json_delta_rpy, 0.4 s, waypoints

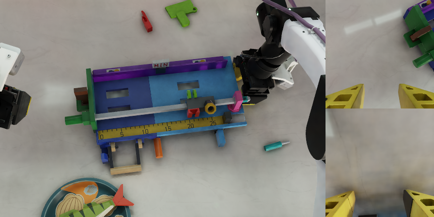R 430 -226 14, -6 27 -96, -99 -11 3, 50. L 326 245 180, 47 -17 -86, -34 -94 0, 35. Camera 3 2 859, 40 -5 -91, -3 -100 4

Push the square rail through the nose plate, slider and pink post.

{"right": {"position": {"x": -1.5, "y": 19.0, "z": 2.1}, "rotation": {"roll": 2.4, "pitch": 0.0, "yaw": 0.0}, "grip": 0.52}, "left": {"position": {"x": 0.1, "y": -0.1, "z": 0.0}, "rotation": {"roll": 0.0, "pitch": -0.1, "yaw": 0.0}, "grip": 0.39}}
